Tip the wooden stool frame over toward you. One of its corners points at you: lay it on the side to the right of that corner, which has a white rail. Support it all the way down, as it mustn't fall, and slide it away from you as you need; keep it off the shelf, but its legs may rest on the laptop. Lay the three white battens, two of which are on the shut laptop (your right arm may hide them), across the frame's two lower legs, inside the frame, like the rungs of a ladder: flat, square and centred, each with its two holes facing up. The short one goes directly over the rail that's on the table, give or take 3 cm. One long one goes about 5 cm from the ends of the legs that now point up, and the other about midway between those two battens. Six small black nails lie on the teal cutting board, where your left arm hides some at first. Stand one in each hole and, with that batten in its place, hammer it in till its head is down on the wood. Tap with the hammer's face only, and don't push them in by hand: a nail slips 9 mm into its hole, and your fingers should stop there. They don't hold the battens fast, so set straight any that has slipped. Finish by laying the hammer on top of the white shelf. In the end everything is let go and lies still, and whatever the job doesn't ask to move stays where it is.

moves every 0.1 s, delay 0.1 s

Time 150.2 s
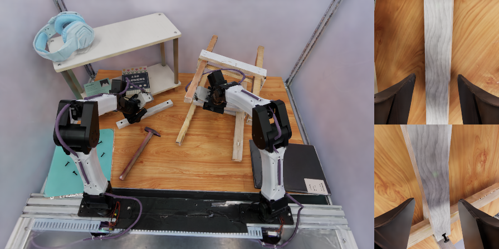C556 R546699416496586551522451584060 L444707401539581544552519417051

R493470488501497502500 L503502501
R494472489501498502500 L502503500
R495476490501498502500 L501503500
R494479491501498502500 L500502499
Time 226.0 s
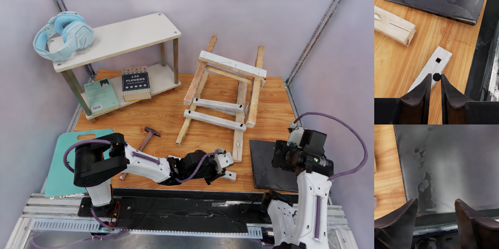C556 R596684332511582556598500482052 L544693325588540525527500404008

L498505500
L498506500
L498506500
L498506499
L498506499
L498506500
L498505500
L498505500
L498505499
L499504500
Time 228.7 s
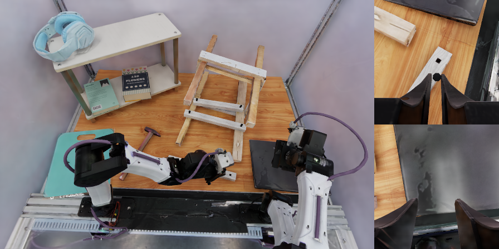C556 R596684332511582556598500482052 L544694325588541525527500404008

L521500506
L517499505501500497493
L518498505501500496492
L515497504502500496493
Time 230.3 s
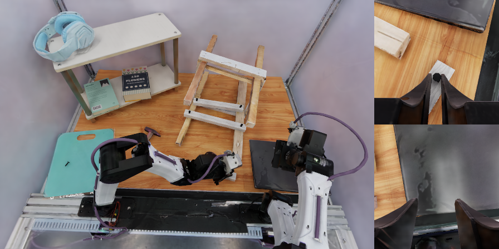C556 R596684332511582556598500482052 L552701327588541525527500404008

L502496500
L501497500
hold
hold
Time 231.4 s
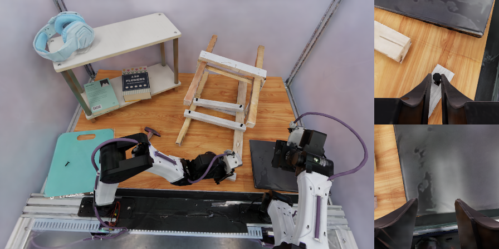C556 R596684332511582556598500482052 L553700327589538525527500404008

L497512499499500503492
L498510499
L498507499
L498505499
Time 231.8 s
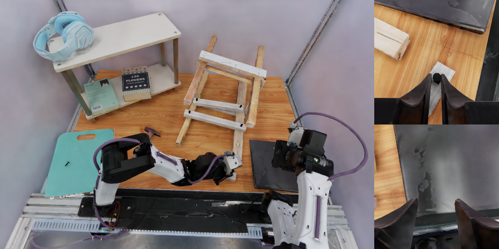C556 R596684332511582556598500482052 L553702327588540525527500404008

L498505499
L498505499
L498505499
L498505499
L498504499
L498503499
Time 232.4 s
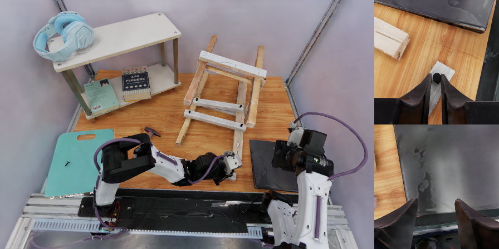C556 R596684332511582556598500482052 L553703327588540525527500404008

L498503499
L498503500
L498503500
L498503500
L499503500
L499503500
L498503500
L498502500
L499502500
L499502500
L499502500
L499502500500500501516
L499502500500500501516
L499502500500500501514
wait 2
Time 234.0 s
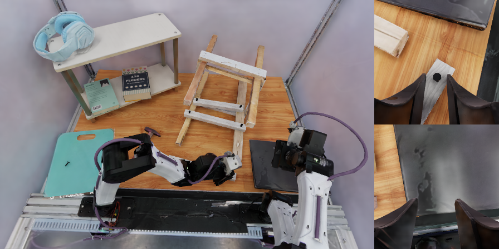C556 R596684332511582556598500482052 L553704327588541524527500404023

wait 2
L494496498500500502500
L488494497499500505500
L475488501499500509500
L462482505500501512500
L444482521501500515500
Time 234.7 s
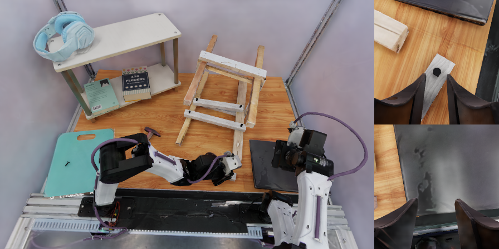C556 R596684332511582556598500482052 L549704326585546524527500404023

L433484536502499516500
L425487548502496517500
L422492548502496517500
L423493543501497517500
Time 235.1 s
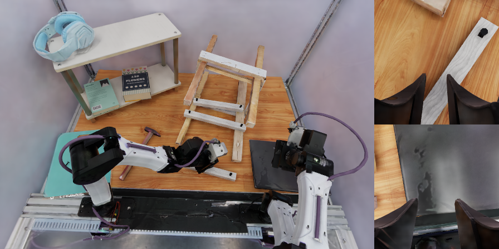C556 R596684332511582556598500482052 L529700339575558531533506406023

L423493540500497517500
L422493536499496517500
L421492532498496517500
L421490527497495517500
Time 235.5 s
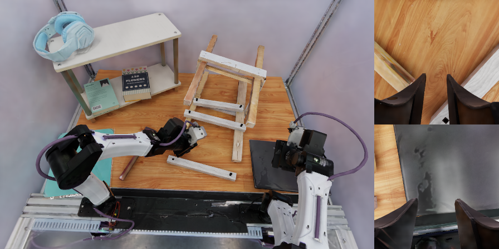C556 R596684332511582556598500482052 L504700355559571537542512410023

L421487523496495517500
L422483519495495516500
L422479516495495515500
L419480509494495515500
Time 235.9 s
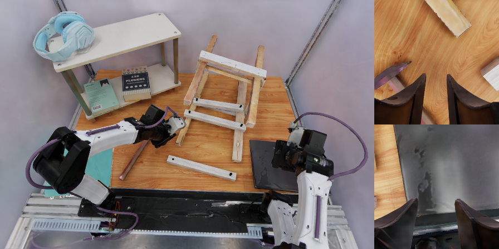C556 R596684332511582556598500482052 L477700363539584538550516415023

L417481504492494515500
L414482499491493516500
L411483497490492517500
L411485492489492517500
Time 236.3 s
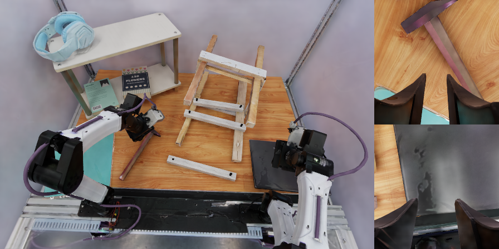C556 R596684332511582556598500482052 L450698366521592533558516420023

L412488487487492517500
L414493481484492516500
L416497477482492515500
L419501469480492513500
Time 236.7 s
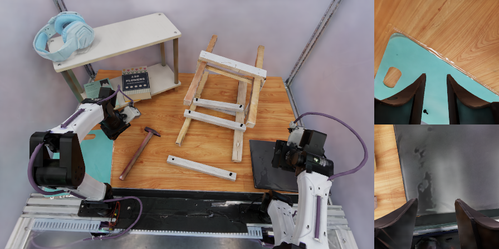C556 R596684332511582556598500482052 L422696363502597523566516427023

L421502464479491511500
L425506457478490509500
L427508454477488508500
L436509456480488506500
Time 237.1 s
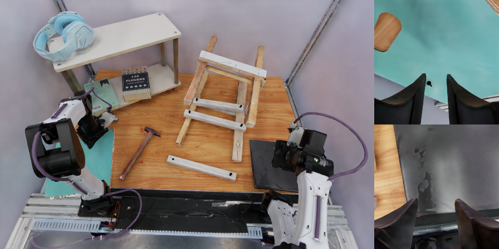C556 R596684332511582556598500482052 L398700352491600502576508435023

L443508460482489505500
L460504473488491502500
L472502482492493500500
L486497492496496499500
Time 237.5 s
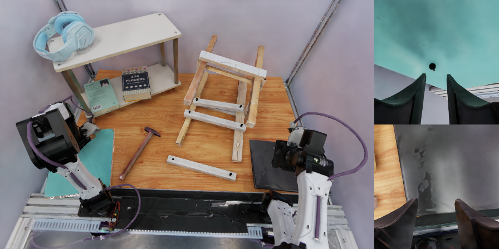C556 R596684332511582556598500482052 L381706341489598484584501446023

L493494496
L497492498
L497492499
L498492498
L498492498
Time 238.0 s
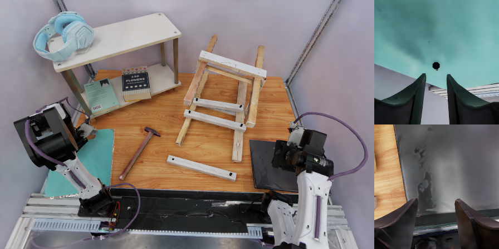C556 R596684332511582556598500482052 L380707340489598482585500448023

L498494498
L499496498
L500498498
hold
